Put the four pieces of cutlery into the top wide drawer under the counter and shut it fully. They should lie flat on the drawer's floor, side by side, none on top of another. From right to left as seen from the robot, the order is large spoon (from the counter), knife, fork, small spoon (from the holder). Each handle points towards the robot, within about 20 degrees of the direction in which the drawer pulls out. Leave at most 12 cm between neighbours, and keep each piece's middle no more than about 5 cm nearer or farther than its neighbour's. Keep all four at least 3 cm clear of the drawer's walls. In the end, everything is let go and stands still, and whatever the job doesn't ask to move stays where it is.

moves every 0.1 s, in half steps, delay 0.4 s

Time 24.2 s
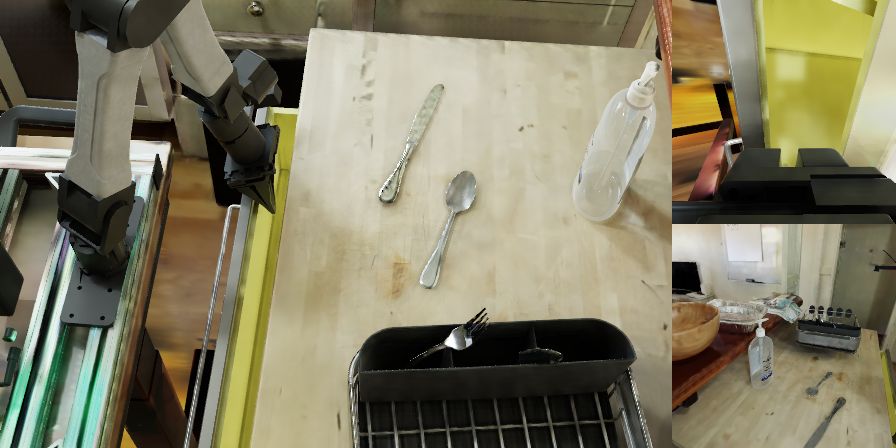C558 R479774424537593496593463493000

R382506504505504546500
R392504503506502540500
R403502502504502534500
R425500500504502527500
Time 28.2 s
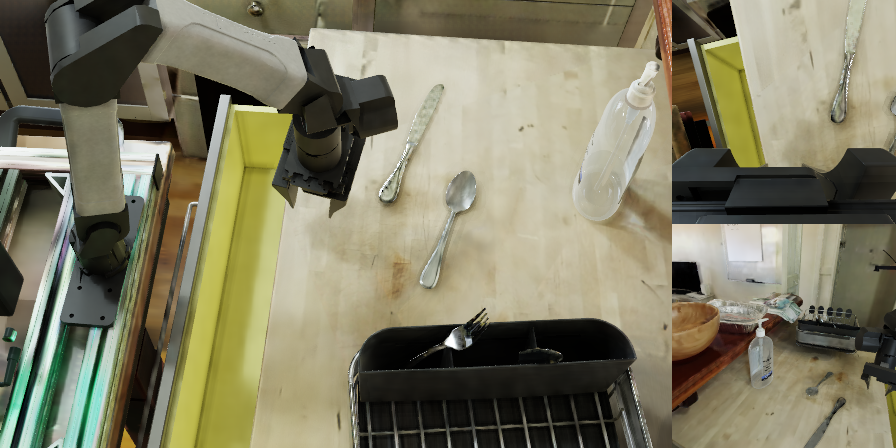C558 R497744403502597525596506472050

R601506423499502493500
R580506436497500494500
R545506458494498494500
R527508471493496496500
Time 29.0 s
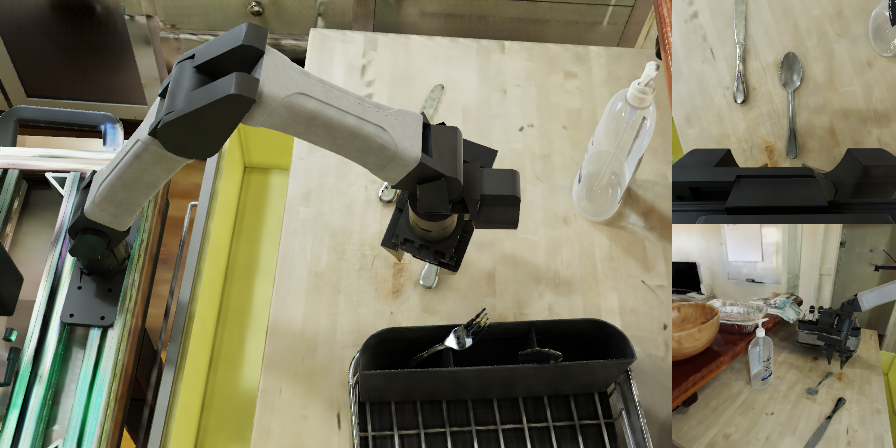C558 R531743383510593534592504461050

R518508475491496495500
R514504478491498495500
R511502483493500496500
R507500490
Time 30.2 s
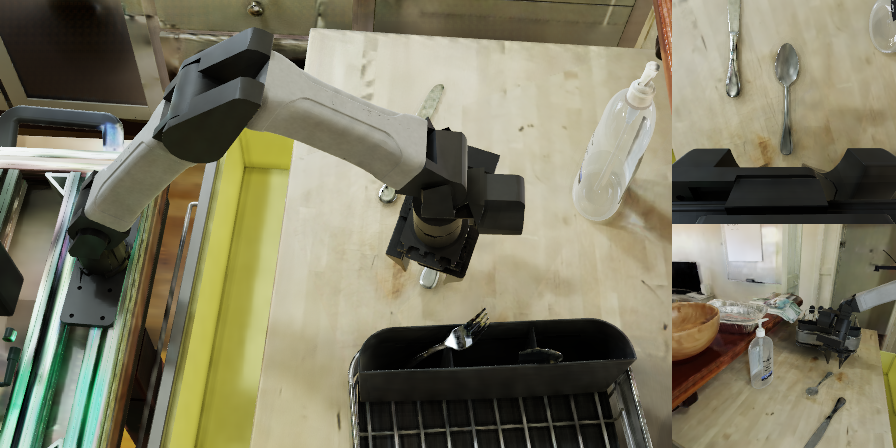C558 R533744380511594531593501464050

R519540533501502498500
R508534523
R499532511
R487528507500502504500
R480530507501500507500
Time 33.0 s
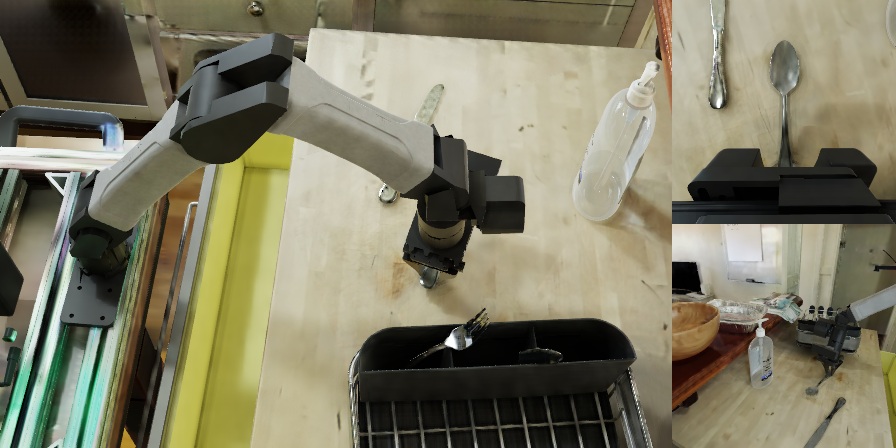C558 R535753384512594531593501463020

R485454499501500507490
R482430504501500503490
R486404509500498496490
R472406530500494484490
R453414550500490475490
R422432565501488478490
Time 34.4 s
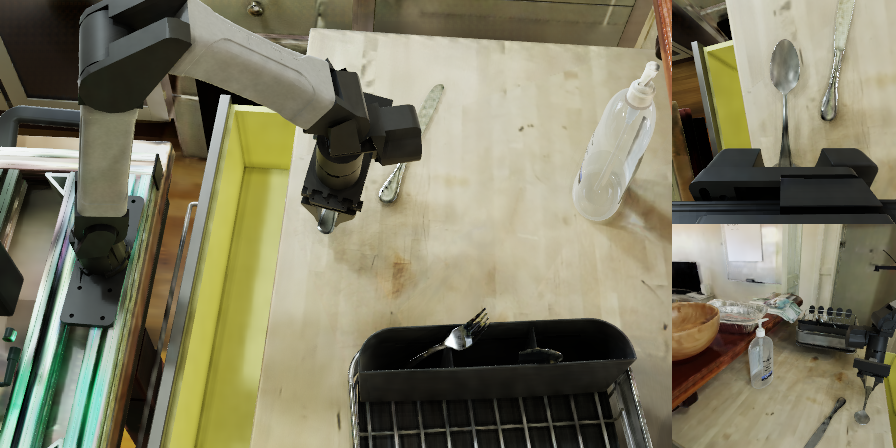C558 R500746402497595531596511476020

R441480568504496480490
R464478558506496480490
R485478549508498481490
R511476533509502482490
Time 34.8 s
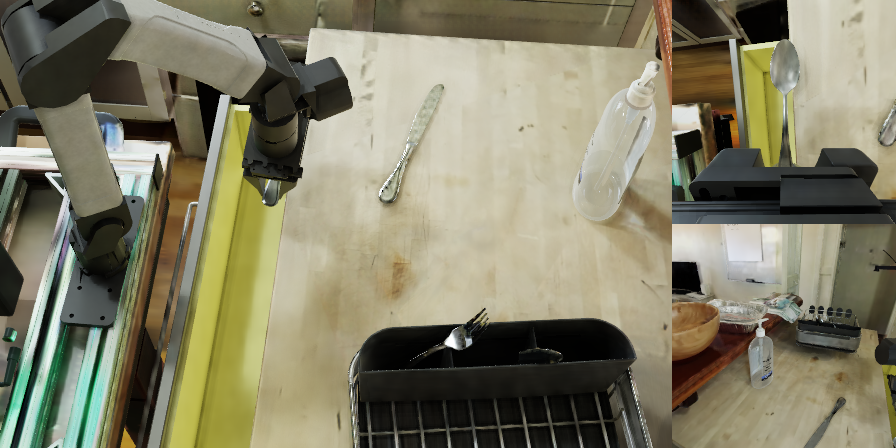C558 R477746414495596527599509487020

R528476524509506482490
R535474519509506482490
R536474517511504483490
R536474517511502483490
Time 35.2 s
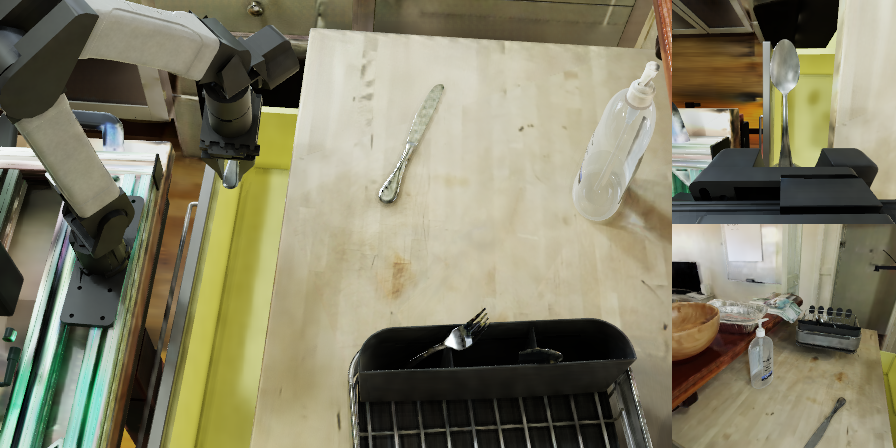C558 R464747421493597525599509494020

R536474517511502483490
R532478517510502485490
R526482514508500489490
R519488510505500491490
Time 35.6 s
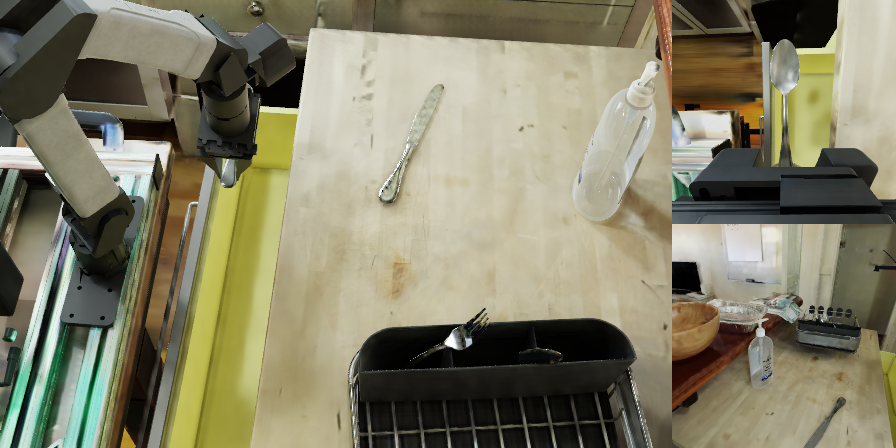C558 R464747421494597524599508493020

R513492505
R508496502
hold
hold
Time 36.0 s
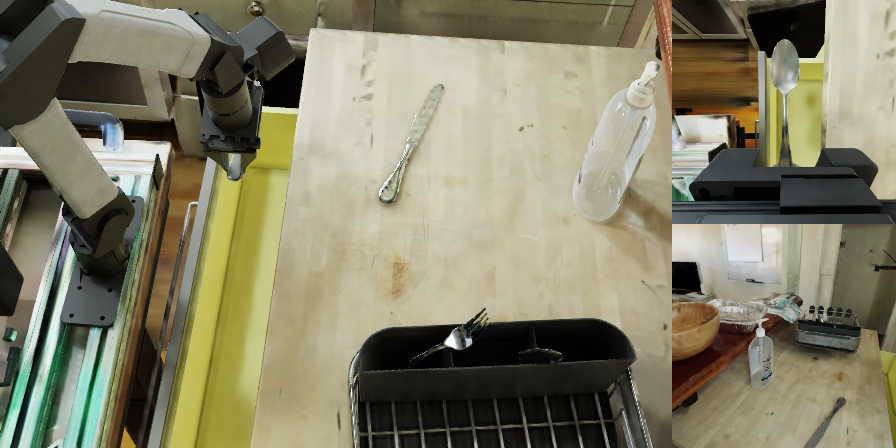C558 R467745423500596528600503493020

hold
hold
R510524507500500496490
R520546513502502492490
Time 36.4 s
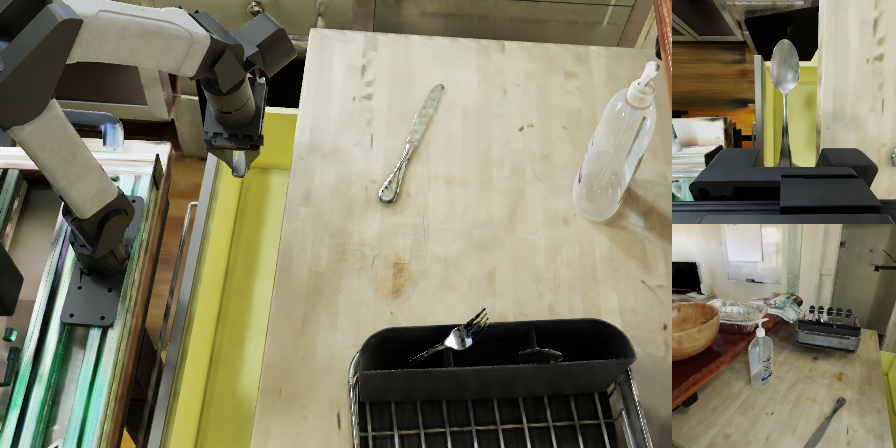C558 R468744424502596529600501492020

R519586508497502494490
R508618498490504497490
R499630488480506496490
R503622490476508489490
R512606499475508480490
R517598502471510473490
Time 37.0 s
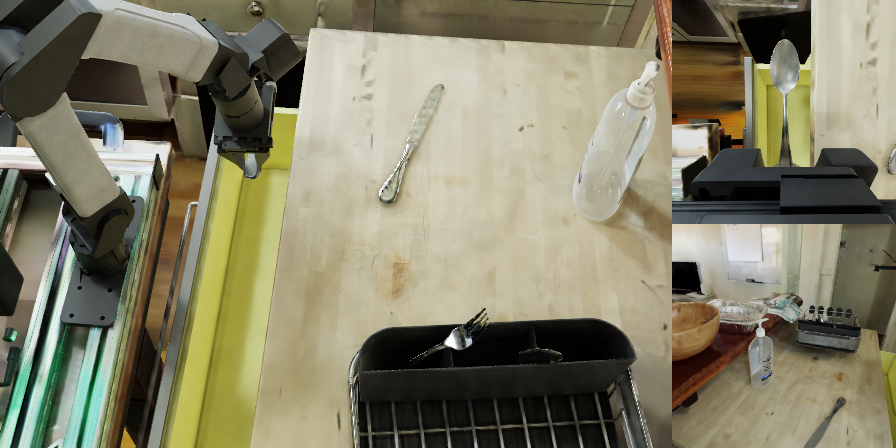C558 R472750425506595530600497492020

R524592502473516470490
R530588500475520466490
R541584504480528462490
R545580509486532458490
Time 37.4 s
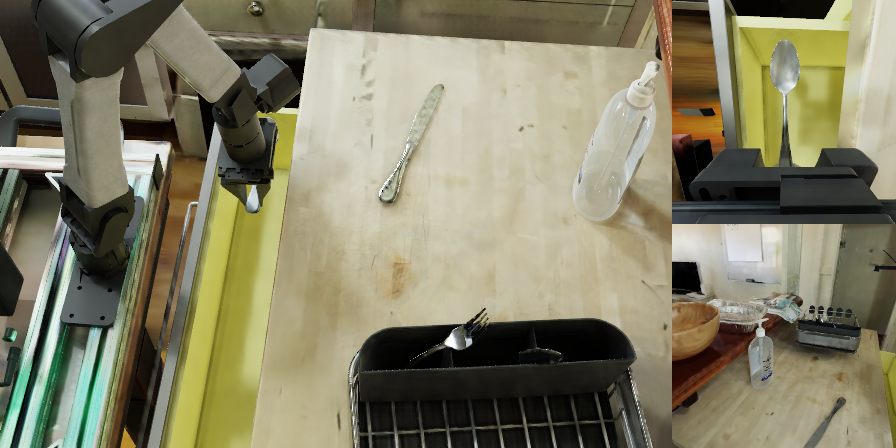C558 R471767423506598518600495492020

R538576509492540459490
R527570505499546461490
R514558503503550465490
R506550501508552468490
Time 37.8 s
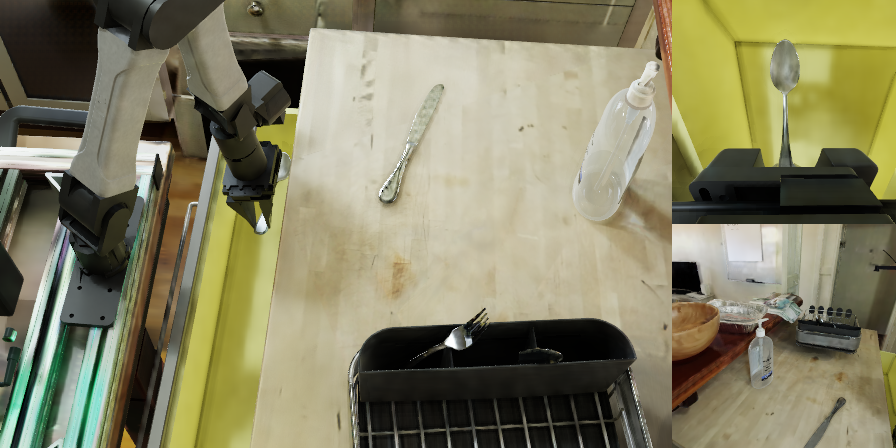C558 R474782423519598501598481489020

R501540498512554473490
R498536495515556476490
R490534490517556482490
R485534485517558484490
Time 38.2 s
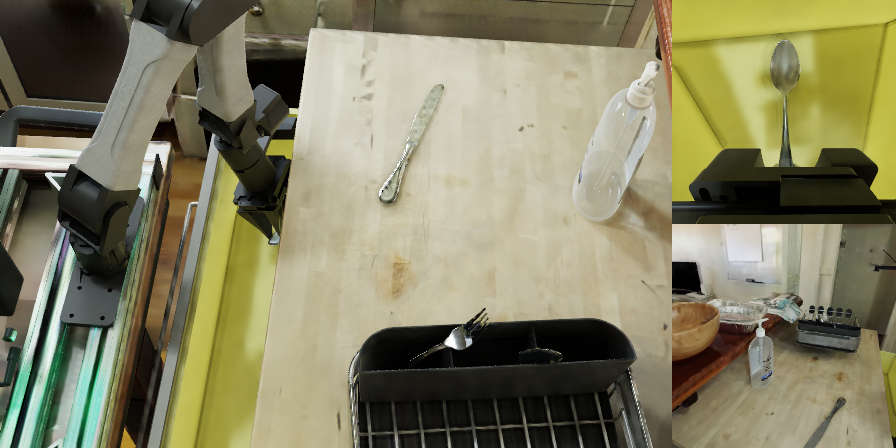C558 R479795425537593492588463470020

R478532481517558489490
R476530478518558492490
R469526477519558494490
R469526474519558494490
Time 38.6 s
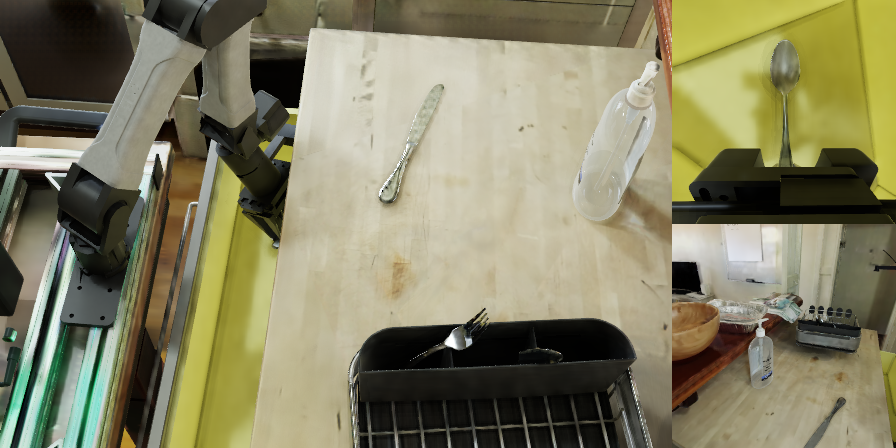C558 R480800426545589489572457446020

R464522465518560496490
R458522459516560500490
R459520458515560501490
R461518463517558502490
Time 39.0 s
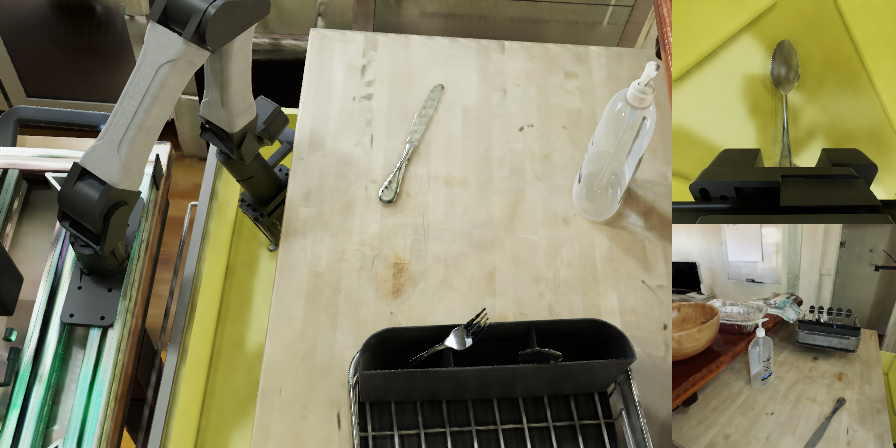C558 R479803427546588487554461425020

R465518468520556502490
R467516469521554500490
R474516472520550497490
R479514475519546494490
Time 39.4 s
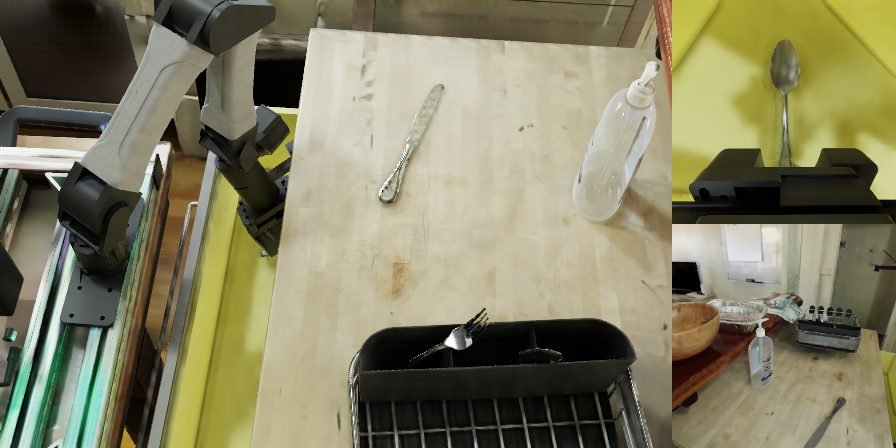C558 R476804424544588484530469410020

R480514473515540497490
R479514468511534497490
R477514472506524501490
R475514475503514504490
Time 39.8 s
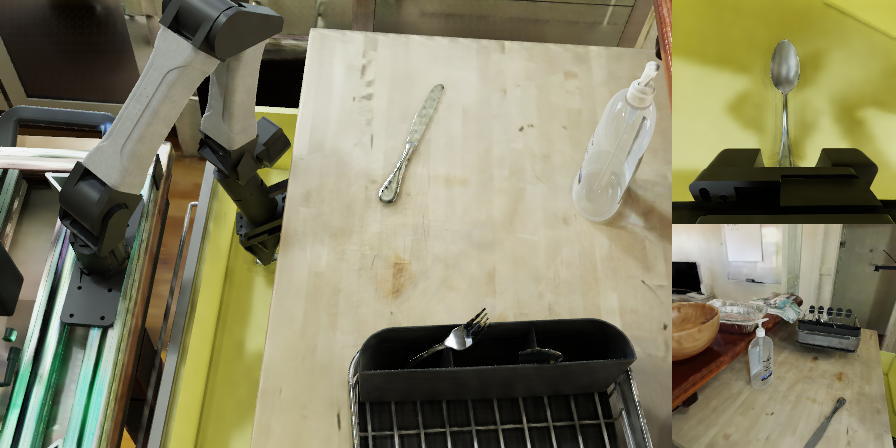C558 R474805421542589482508476403020

R476512480500508504521
R477510483500506504521
R476510480497504505520
R473510479496504507500
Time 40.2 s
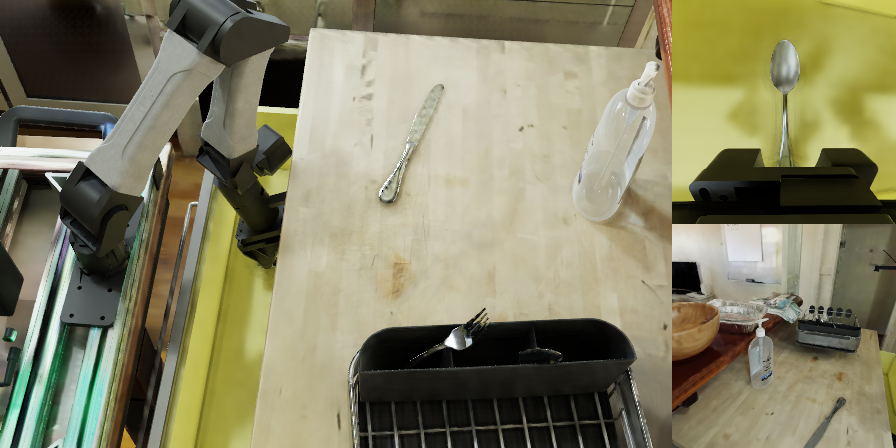C558 R475805419543588482490484402020

R475510480496504507500
R481506485497502505500
R489502494
R487494500501500507500
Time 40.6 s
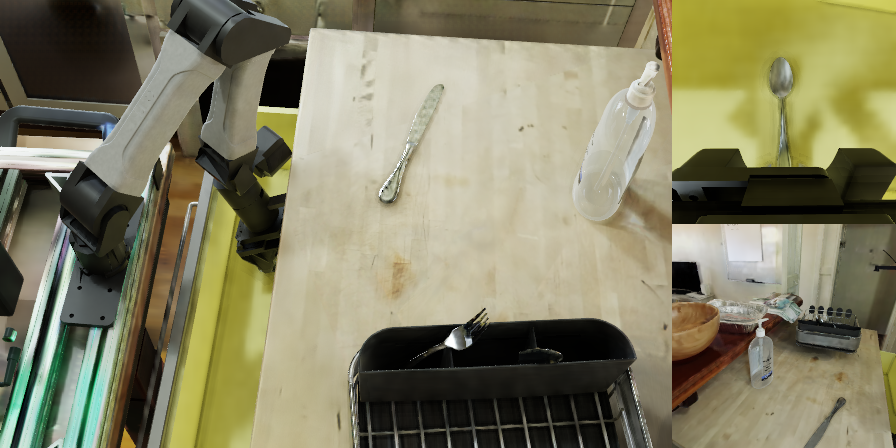C558 R475806419543588482488486402041

R479488500501500512500
R478486502500500513500
R486482506501500510500
R496484512504500505500
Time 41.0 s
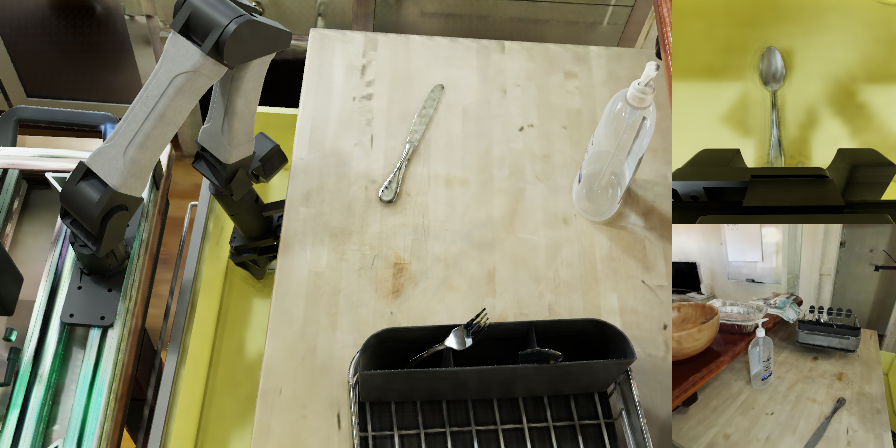C558 R472807417541589480487484402041

R502486513
R503488511
R506490510
R508488511
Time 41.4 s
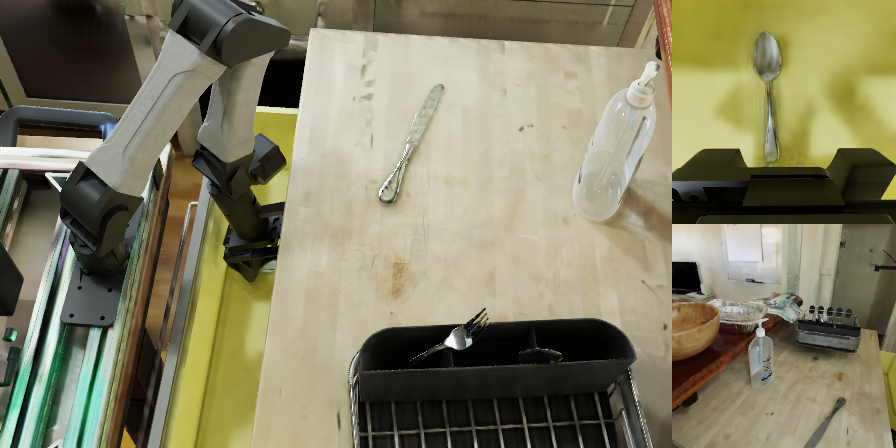C558 R469806415536591479487482402041

R509488512
R508490511
R505496507
hold
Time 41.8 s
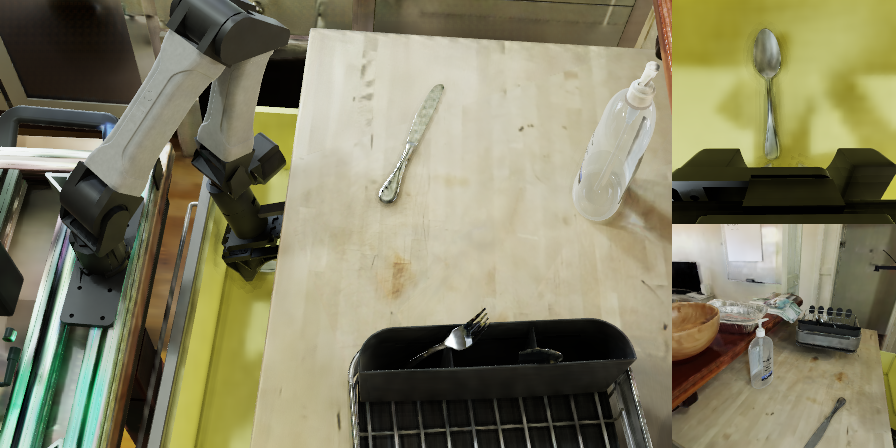C558 R468806416534592479487483402041

hold
hold
R493498492485496508500
R486496483468492512500
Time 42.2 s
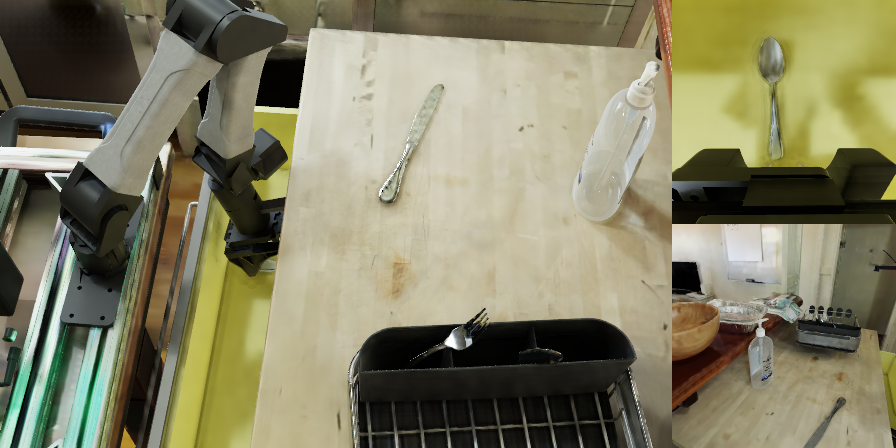C558 R469805417535592481487484402041

R489494487461486513493
R497494494459482509493
R498496487458476511500
R501498482455470512500
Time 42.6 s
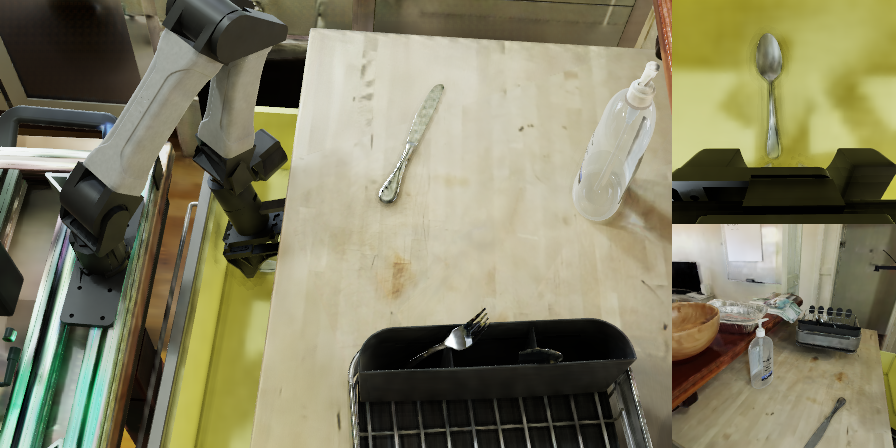C558 R468805416533592478488481403041

R504502475457460513500
R509502475462450511500
R512502473466444513500
R517502477468442512500
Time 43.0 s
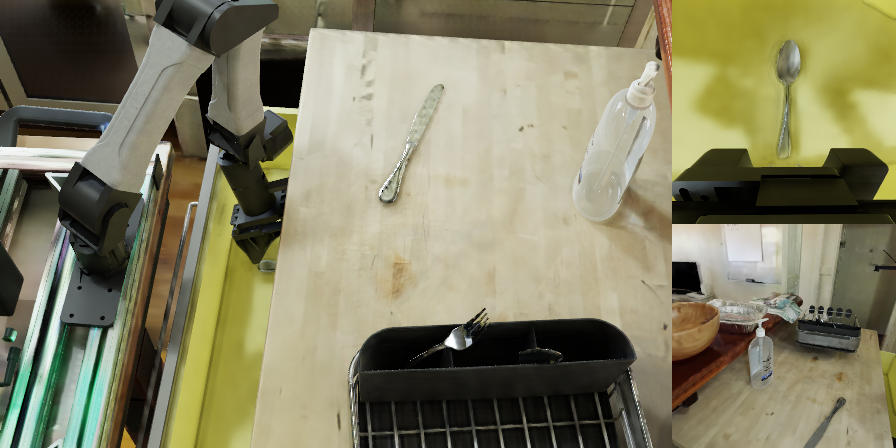C558 R471804422532590470498469405033

R522502485473440513500
R524502493478440511500
R523500494480440512500
R524496497481438510500
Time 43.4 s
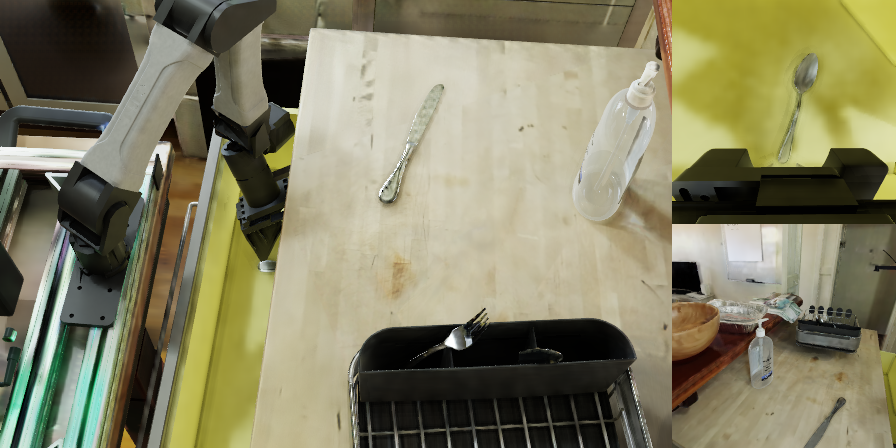C558 R473803422535587465519457412033

R522492498483438511500
R519488499483438511500
R519482508486440513500
R521478520491440513500
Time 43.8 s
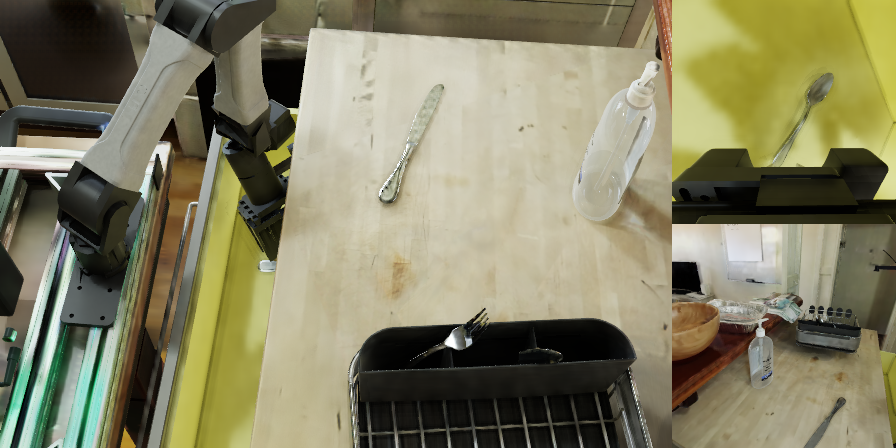C558 R476803421538587467545452424033

R518472530496440516500
R512470532498440517500
R503468529500440521500
R495466527501440523500
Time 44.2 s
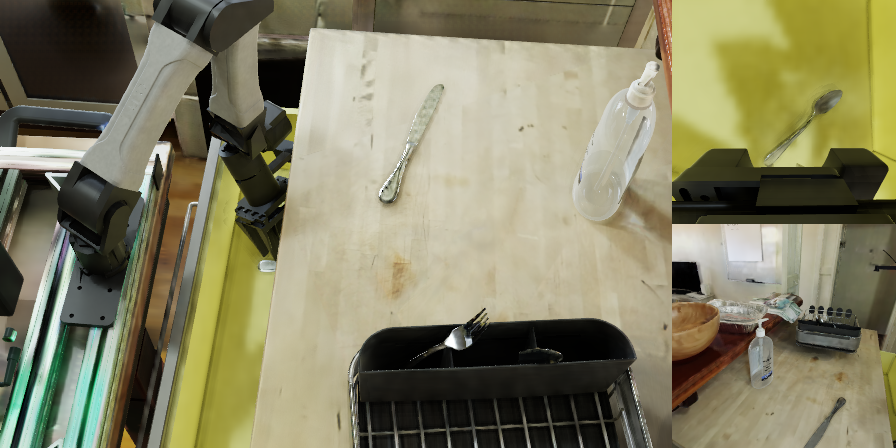C558 R477801419539587470567451444033

R486456526505442528500
R481448531510446533500
R473434524515452535500
R467428514519458540500
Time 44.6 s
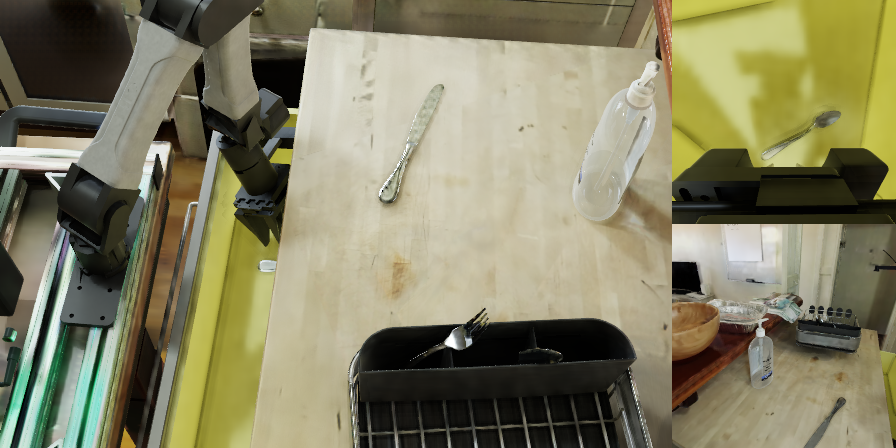C558 R478796423537591480583458465033

R460424499522464544500
R457422488523470546500
R455418474525478546500
R451416464528486545500
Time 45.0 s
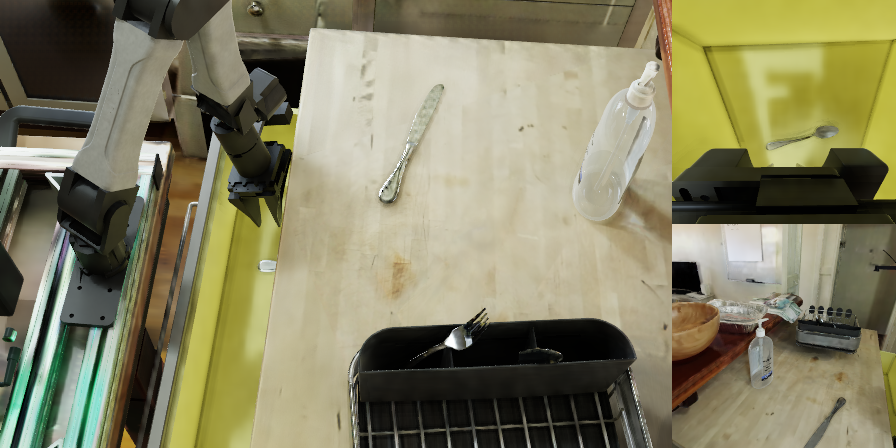C558 R476786427528596495595472484033

R459402458524494536500
R467390460519500528500
R506386467514504517508
R545388472511510508508
